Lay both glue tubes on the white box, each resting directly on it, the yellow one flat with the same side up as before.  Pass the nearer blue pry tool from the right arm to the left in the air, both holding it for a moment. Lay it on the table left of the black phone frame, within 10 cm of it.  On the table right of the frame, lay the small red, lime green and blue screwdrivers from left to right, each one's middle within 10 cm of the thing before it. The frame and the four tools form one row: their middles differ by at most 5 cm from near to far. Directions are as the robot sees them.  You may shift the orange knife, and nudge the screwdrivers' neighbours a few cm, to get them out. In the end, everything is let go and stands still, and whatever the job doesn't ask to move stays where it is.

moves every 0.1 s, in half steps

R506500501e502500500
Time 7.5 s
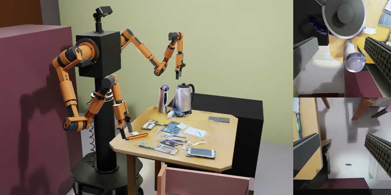C520 R472680593523597490462499408073e410662597 L560650775499600498466498406073e531631806

R527504509502496498500e511500506
R552508514507492495500e520500510
R575510521510488492500e530498516
R597512527510486492500e539496520
R613516536510482490500e549494522
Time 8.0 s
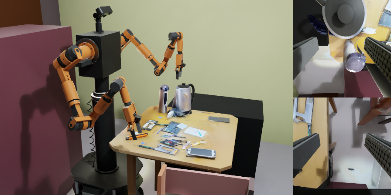C520 R489683596528596498470507405073e417661600 L560650775499600498466498406073e531631806

R628518543510480488500e554492525
R637520549510480488500e559488530
R646522556509480485500e565484531
R648524565509478485500e567480533
R647526571507478487500e569476535
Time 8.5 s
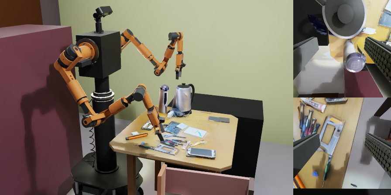C520 R526690609538592511490516402073e432657607 L560650775499600498466498406073e531631806

R647528575503480486500e570472538
R640528578501480486500e568470539
R630530578498480487500e566466539
R620530576496480487500e562464538
R610530574494482487500e558464538
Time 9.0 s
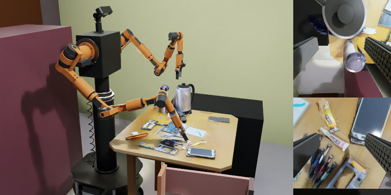C520 R560698627546587517509514401073e448650616 L560650775499600498466498406073e531631806

R595530567494484489500e554462537
R582528560492484490500e548462536
R571524552489486492500e543464533
R559520544489490492500e537468529
R548518536491492492500e528474526
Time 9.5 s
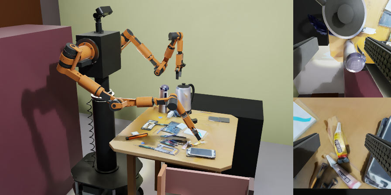C520 R579705639551585515521505402073e459641624 L560650775499600498466498406073e531631806

R535516529491492494500e522478523
R525510521493494497500e517482517
R516504513e510488510
R507500507e503496505
R503500507
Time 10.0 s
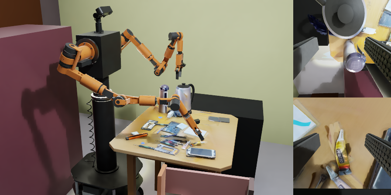C520 R583708641552584513524500403073e462638627 L560650775499600498466498406073e531631806

R501500506
R501500506
R501500506
R501500506
hold
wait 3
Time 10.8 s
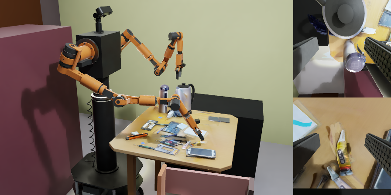C520 R583708642552584513525500403073e462638627 L560650775499600498466498406073e531631806

R500508502500500498460
R498514502500500498460
R498512502500500500469
R500510502500500500488
R497512504
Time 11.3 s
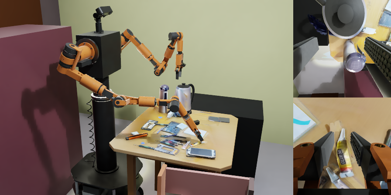C520 R583710642553584513525500403030e462639628 L560650775499600498466498406073e531631806

R497510504
R500510502
R500512500
R500510500
R500508500
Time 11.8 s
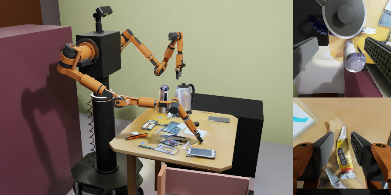C520 R583713643553584513525500403030e462639628 L560650775499600498466498406073e531631806

R500508500
R500508500
R500506500
R500506500
R500506500
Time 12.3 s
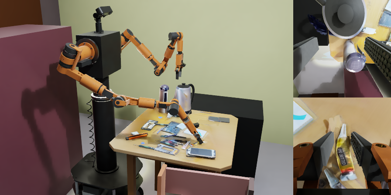C520 R583715643553584513525500403030e462639628 L560650775499600498466498406073e531631806

R500506500
R500504502
R500504502
R500504500
R500504500
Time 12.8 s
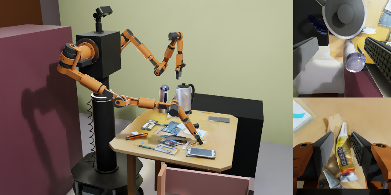C520 R583716643553584513525500403030e462639629 L560650775499600498466498406073e531631806

R502504500e500500512
R500504500e500500512
R500504502
R500506500
R500504500
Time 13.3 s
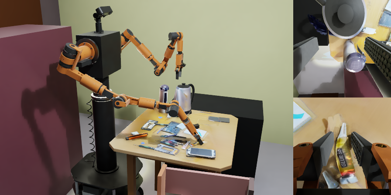C520 R584716643554583514525500403031e462639630 L560650775499600498466498406073e531631806

R500504500
hold
hold
R500500500
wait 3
R498502500500500500495
R498502500500500500495
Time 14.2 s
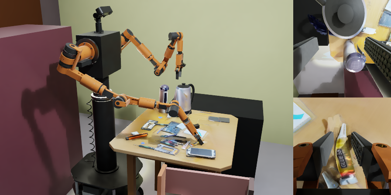C520 R584716643554583514525500403029e462639630 L560650775499600498466498406073e531631806

R500500500500500500495
R500500500500500500493
R500500500500500500495
R498502500500500500493
R498502500500500500493
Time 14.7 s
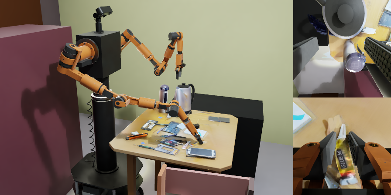C520 R584716643554583514525500403021e462639630 L560650775499600498466498406073e531631806

R498502500500500500495
R500492500500500500493
R500484500500500500495
R498464500500500502495
R500446500500500500506
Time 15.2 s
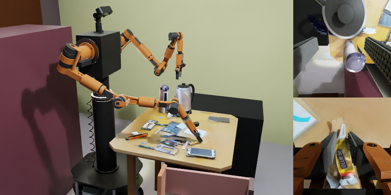C520 R583711644553583514525500403020e462639630 L560650775499600498466498406073e531631806

R503442515501496496500
R505446529500492492500
R505458536500492492500
R507466538500492492500
R504482523501494496500
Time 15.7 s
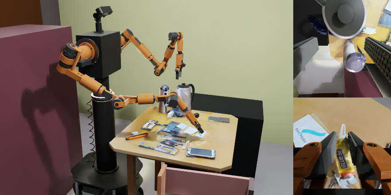C520 R585700650558580517531498405020e460641631 L560650775499600498466498406073e531631806

R501496506
hold
hold
hold
R506504522501498496500e499504508
R517514572502490490500e499502526
